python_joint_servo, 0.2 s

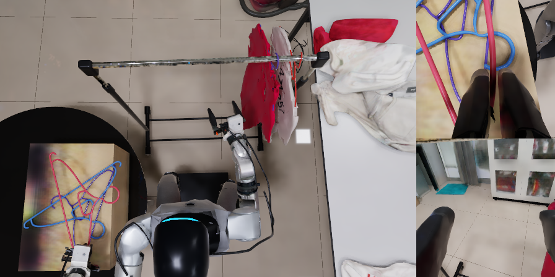R joints -9 -6 -1 -23 17 39 8, 365 -111 894, 93 31 -17, 30 -95 -9, 77. L joints 79 23 45 12 -24 -33 -55, -81 355 796, 57 7 -82, -17 -97 -20, 5. Camera 86 -25 1863, 18 -4 -98, -3 -100 3
right.servo_j([-0.150, -0.108, -0.009, -0.394, 0.293, 0.682, 0.138])
right.gripper.move(0.077)
left.servo_j([1.372, 0.408, 0.780, 0.207, -0.418, -0.569, -0.954])
left.gripper.move(0.005)

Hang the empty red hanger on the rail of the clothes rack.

right.servo_j([-0.136, -0.155, -0.023, -0.410, 0.293, 0.672, 0.175])
left.servo_j([1.322, 0.458, 0.690, 0.044, -0.548, -0.425, -1.031])
left.gripper.move(0.000)
